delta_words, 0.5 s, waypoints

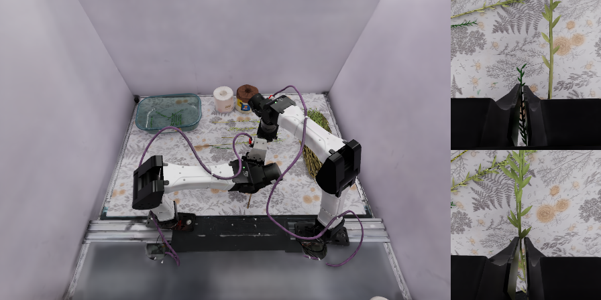R 152 695 469, 14 92 37, 94 -1 -33, 7. L 88 707 346, 16 58 80, 98 0 -19, 4. Camera 850, -2 86 52, 100 3 0

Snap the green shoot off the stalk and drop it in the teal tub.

R up 1 near 1 tipaway 0 close 7 L left 45 up 14 near 10 tipaway 1 ccw 14 close 4
